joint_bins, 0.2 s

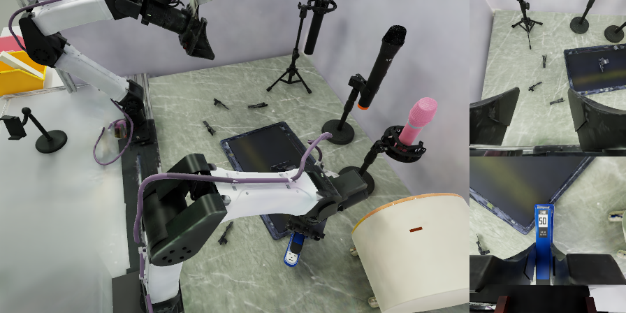R joints 5 104 77 -48 -15 -42, 361 -255 77, 21 28 -94, 75 -66 -2, 25. L joints -8 49 59 -39 -4 -6, 271 275 274, 87 -5 -49, -3 -100 6, 86. Camera 118 -482 741, 19 59 -79, 96 -29 1

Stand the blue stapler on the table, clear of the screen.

111 116 107 143 131 139 0 128 128 128 128 128 128 255
